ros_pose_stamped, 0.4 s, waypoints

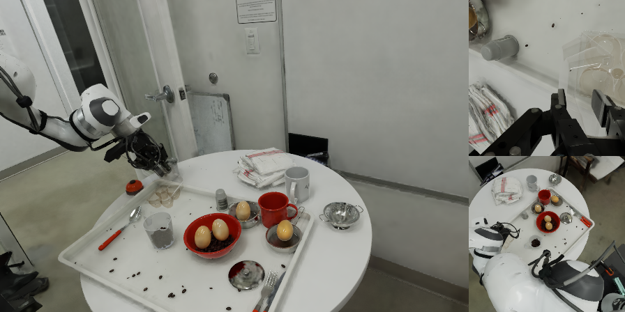R 704 204 139, 22 -41 -89, -25 85 -45, 30. Camera 154 -534 620, 70 54 -46, 55 -82 -13
pose: {position: {x: 0.7038, y: 0.2043, z: 0.1395}, orientation: {x: -0.152, y: 0.959, z: -0.224, w: 0.081}}
gripper: {position: 0.0301}

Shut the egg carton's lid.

pose: {position: {x: 0.7018, y: 0.2052, z: 0.1423}, orientation: {x: -0.152, y: 0.961, z: -0.218, w: 0.080}}
gripper: {position: 0.0600}
